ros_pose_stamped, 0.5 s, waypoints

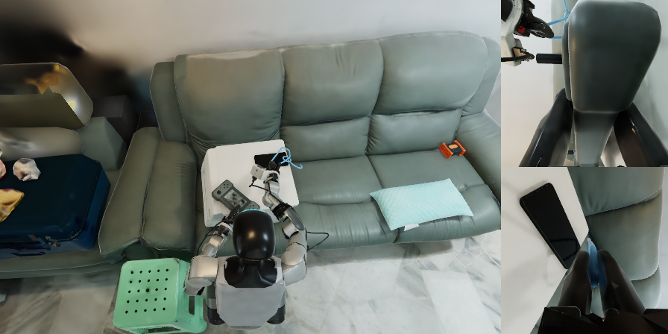R 476 -102 851, 90 -5 -43, 39 -33 86, 6. L 296 50 775, 85 -52 -9, -6 8 -100, 33. Camera -156 -20 1904, 51 1 -86, -2 -100 -2
right_pose: {position: {x: 0.4757, y: -0.1020, z: 0.8514}, orientation: {x: 0.695, y: 0.481, z: 0.424, w: 0.326}}
right_gripper: {position: 0.0064}
left_pose: {position: {x: 0.2958, y: 0.0503, z: 0.7745}, orientation: {x: -0.348, y: 0.651, z: -0.584, w: 0.339}}
left_gripper: {position: 0.0331}

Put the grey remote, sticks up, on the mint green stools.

right_pose: {position: {x: 0.4758, y: -0.1019, z: 0.8516}, orientation: {x: 0.695, y: 0.480, z: 0.424, w: 0.327}}
right_gripper: {position: 0.0000}
left_pose: {position: {x: 0.3057, y: 0.2496, z: 0.7910}, orientation: {x: -0.521, y: 0.535, z: -0.457, w: 0.483}}
left_gripper: {position: 0.0000}
